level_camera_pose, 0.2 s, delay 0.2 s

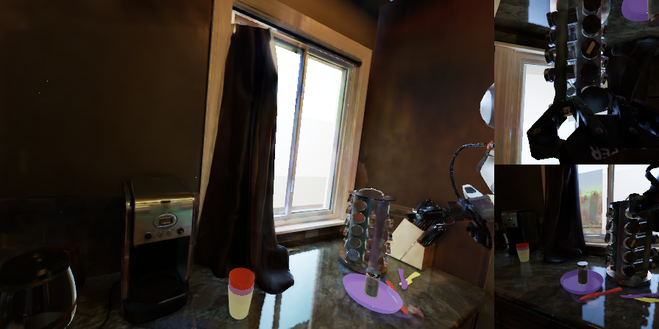R 682 213 776, -70 39 60, -65 1 -76, 45. Camera 501, 1 8 100, 100 -9 0
R670553444430539560435501424045

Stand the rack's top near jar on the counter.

R676553439428539557438500422006
